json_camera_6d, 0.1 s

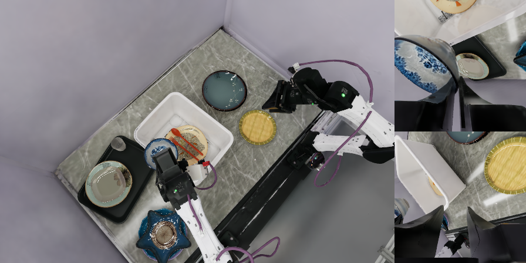R 275 -95 916, -57 -6 82, 79 20 57, 40. L -116 135 849, -11 -7 99, 19 98 9, 7. Camera 1119, 0 -30 -95
{"right": {"position": [0.275, -0.095, 0.916], "rotation": [0.197, -0.978, 0.064, 0.795, 0.198, 0.574], "gripper": 0.040}, "left": {"position": [-0.116, 0.135, 0.849], "rotation": [0.977, -0.194, 0.093, 0.186, 0.979, 0.089], "gripper": 0.007}}

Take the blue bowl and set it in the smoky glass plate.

{"right": {"position": [0.285, -0.120, 0.941], "rotation": [0.158, -0.986, -0.043, 0.793, 0.101, 0.601], "gripper": 0.040}, "left": {"position": [-0.188, 0.157, 0.862], "rotation": [0.944, -0.315, 0.100, 0.308, 0.948, 0.082], "gripper": 0.000}}
